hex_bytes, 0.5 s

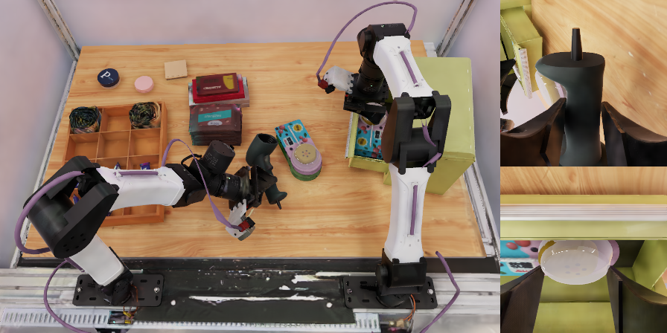R 297 850 630, 1 100 1, 21 -1 98, 62. L 14 861 424, 81 58 1, -58 81 -11, 35. Camera 936, -3 88 48, 100 3 0

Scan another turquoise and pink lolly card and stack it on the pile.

8DB7AC54B73F8768996DF800800800800800800FFF
